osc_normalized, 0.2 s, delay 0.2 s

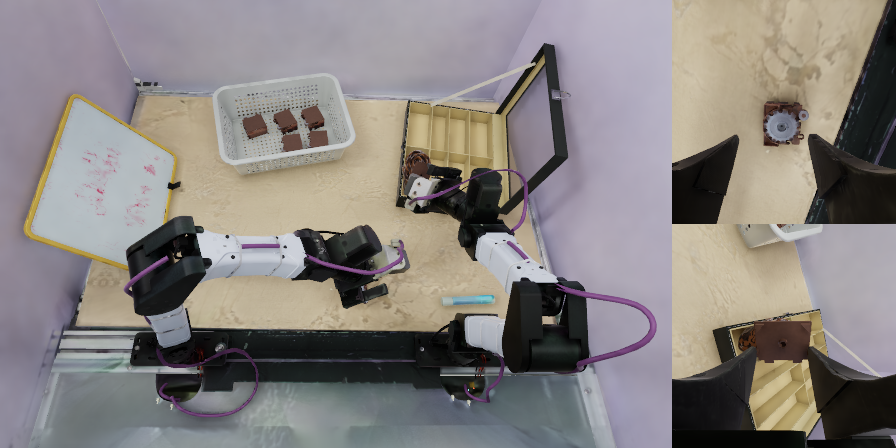R 363 -232 160, 75 57 -34, 58 -30 76, 56. L 138 -77 73, 15 -53 -83, -97 -24 -3, 75. Camera -186 12 975, 46 -4 -89, 0 -100 4

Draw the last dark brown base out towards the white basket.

[0.149, 0.089, -0.068, -0.120, -0.238, 0.091, 0.67, 0.000, 0.000, 0.000, 0.000, 0.000, 0.000, -0.70]
